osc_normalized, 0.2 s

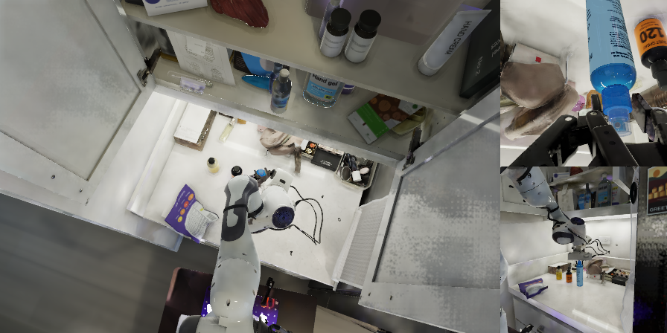R 595 20 174, 58 27 -77, -43 90 0, 35. Camera 224 -11 1433, 29 6 -95, 19 -98 0

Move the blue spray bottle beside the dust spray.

[0.002, 0.000, 0.003, 0.001, -0.003, 0.000, -0.15]
